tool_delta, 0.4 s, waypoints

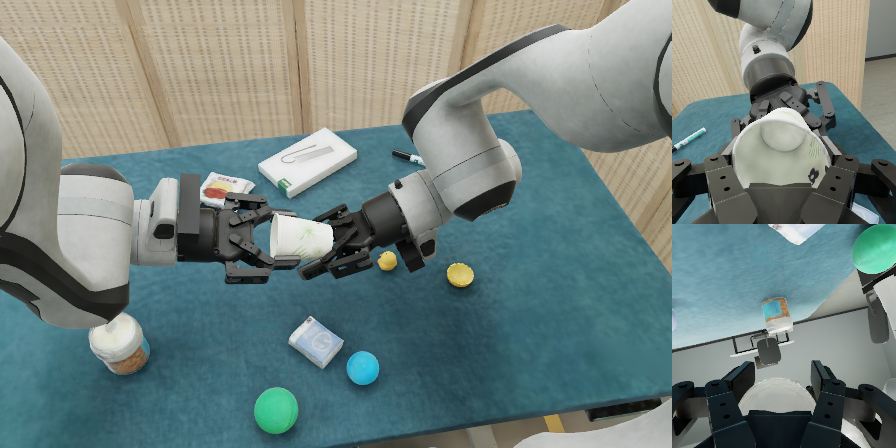R -44 612 452, -90 32 -30, 22 -25 -94, 51. L -66 577 460, 95 26 15, 12 15 -98, 64. Camera 771, 0 76 65, 100 0 0

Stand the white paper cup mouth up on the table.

R500500500500500500529 L500500500500500500500
